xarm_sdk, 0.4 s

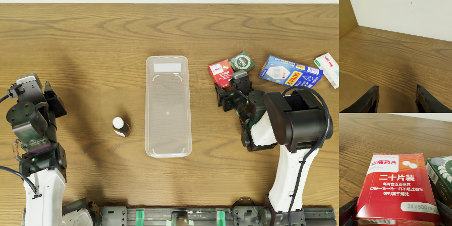R 431 -163 21, 88 32 -35, 35 -94 1, 69. L 328 367 210, 88 32 -34, 34 -94 -1, 36. Camera 30 35 893, 32 -1 -95, 0 -100 1
right.set_servo_cartesian([430.7, -163.5, 21.0, 179.2, -69.4, 21.0])
right.set_gripper_position(621)
left.set_servo_cartesian([327.7, 367.3, 209.6, -178.9, -69.8, 18.8])
left.set_gripper_position(320)

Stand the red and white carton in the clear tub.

right.set_servo_cartesian([429.8, -163.7, 86.9, 179.5, -69.0, 20.8])
right.set_gripper_position(602)
left.set_gripper_position(324)
